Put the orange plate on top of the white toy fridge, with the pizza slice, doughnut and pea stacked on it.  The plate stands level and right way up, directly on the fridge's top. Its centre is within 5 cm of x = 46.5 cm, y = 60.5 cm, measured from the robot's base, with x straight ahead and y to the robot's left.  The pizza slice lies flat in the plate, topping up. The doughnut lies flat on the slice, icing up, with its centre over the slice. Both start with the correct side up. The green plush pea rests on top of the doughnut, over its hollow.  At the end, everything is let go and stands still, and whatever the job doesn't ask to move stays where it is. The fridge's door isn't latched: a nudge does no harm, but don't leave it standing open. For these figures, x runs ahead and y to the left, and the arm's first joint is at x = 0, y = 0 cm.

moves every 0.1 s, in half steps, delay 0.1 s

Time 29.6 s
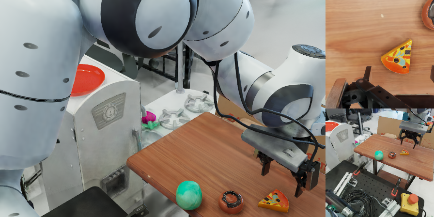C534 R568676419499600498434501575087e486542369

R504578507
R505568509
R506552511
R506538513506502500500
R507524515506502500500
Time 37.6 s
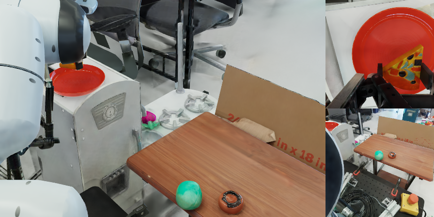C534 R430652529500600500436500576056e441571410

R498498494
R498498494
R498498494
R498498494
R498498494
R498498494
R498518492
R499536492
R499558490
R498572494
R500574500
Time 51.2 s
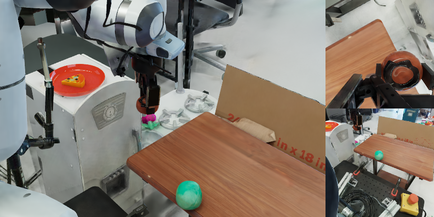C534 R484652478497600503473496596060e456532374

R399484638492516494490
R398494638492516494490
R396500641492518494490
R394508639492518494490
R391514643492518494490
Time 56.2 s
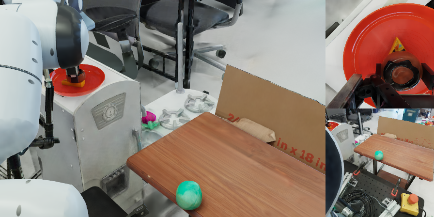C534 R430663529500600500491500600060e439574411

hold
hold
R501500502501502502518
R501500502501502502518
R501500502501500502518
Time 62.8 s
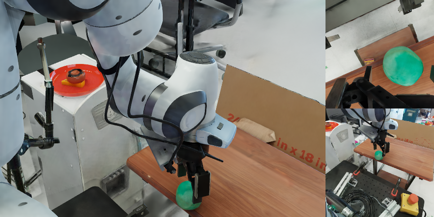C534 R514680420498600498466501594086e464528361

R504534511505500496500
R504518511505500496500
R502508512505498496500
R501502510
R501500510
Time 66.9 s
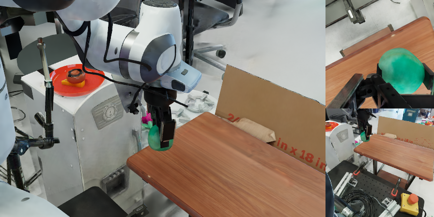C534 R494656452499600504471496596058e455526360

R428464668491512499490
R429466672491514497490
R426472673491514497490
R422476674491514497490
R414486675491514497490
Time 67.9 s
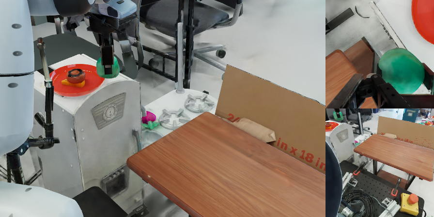C534 R455639507497600503483497599058e450543389

R404532645494514494490
R418536630494514494490
R445536602496512493490
R467536580496510493490
R488534554496508493490
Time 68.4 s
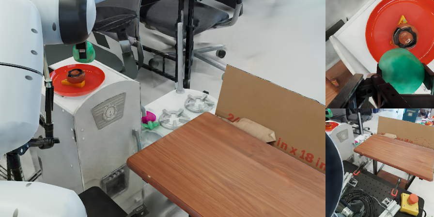C534 R438640526496600501488498599058e445561404

R501532535497508490490
R505530523497506490490
R504528513497506490490
R502526508495506491490
R504526505495506491490
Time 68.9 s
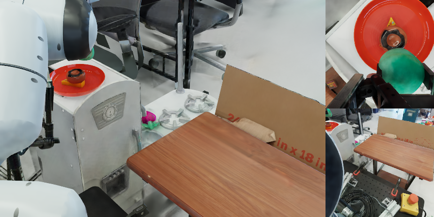C534 R438641530497600501490499599058e443569409

R502524508498504492490
R502516512
R503504510
R504494507
R505488503
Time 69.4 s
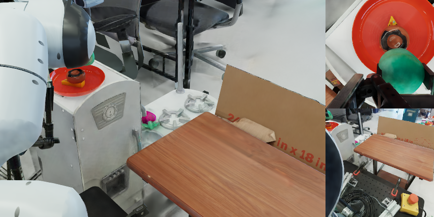C534 R437645531500600500491500600058e442574411

R504490499
R501496497
R499500496
R498502494
R498502494
R498502494
R498502494
R498502494
R499500496
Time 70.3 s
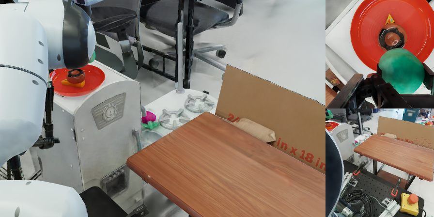C534 R438644531501600500492500600058e442574411

hold
hold
R499496498
R486504494
R470510493
R455522491
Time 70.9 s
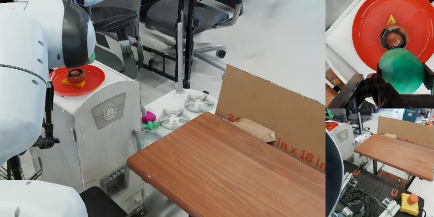C534 R437644530500600499491501600057e442573411

R447530492
R454536494
R468538498
R484530501
R495522504
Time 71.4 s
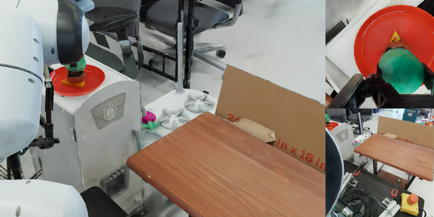C534 R430651528500600498490502599057e440572410

R499512504
R500504506
R500500506
R500498506
R501500508
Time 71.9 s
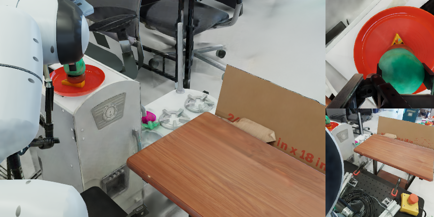C534 R430652528500600498490502599057e440571410

R501500508
R500500506
R501500504
hold
hold
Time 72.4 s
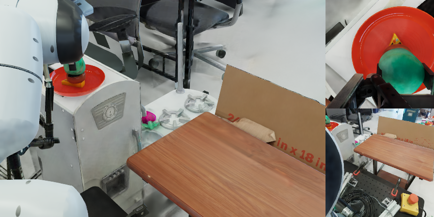C534 R430652529500600500491500600057e440571410

hold
R502500499500500500530
R500500500500500500530
R500500500500500500530
R500500500500500500522
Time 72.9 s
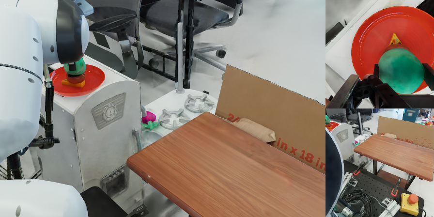C534 R430652529500600500492500600074e440571410

R500500500500500500513
hold
R500486500
R500472500
R502444499
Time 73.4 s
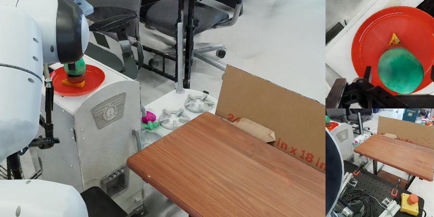C534 R430651529500600500492500600087e440570409

R503420497
R517412486
R529414480
R532438477
R530460476
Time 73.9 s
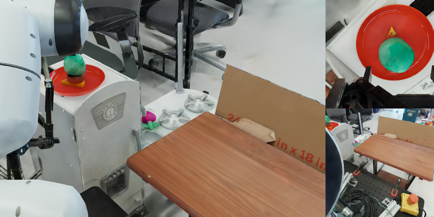C534 R433637528500600502493498600087e441566407

R518484477494496502500
R507498481494494502500
R500504485494494502500
R496504489497494503500
R497502490497494503500
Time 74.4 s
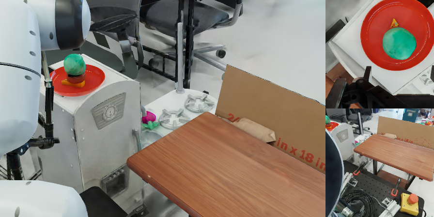C534 R436635527501600501494499600087e442562406

R496498493497494503500
R496498495
R496498495
R497498497
hold
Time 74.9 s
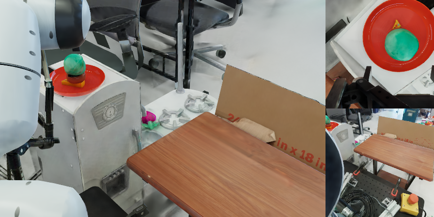C534 R435635526500600501491499600087e442562405

hold
hold
hold
hold
hold
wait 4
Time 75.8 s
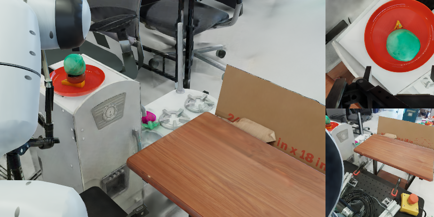C534 R435635525499600500491500600087e442562405

hold
hold
R499504503
R501504502
R501504502
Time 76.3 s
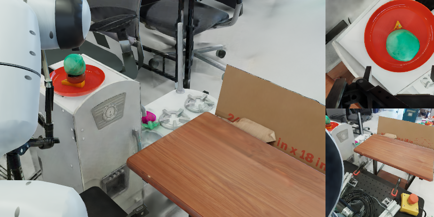C534 R435634525499600500491500600087e442562405

done
